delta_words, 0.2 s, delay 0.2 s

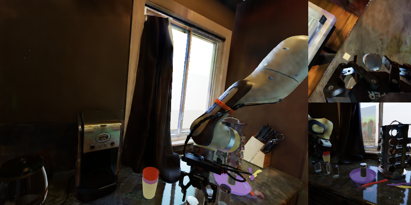R 189 421 439, -21 91 -35, -85 1 52, 74. Camera 501, 1 8 100, 100 -9 0

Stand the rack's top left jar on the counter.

R right 6 up 98 away 16 tipaway 4 tipright 2 open 8
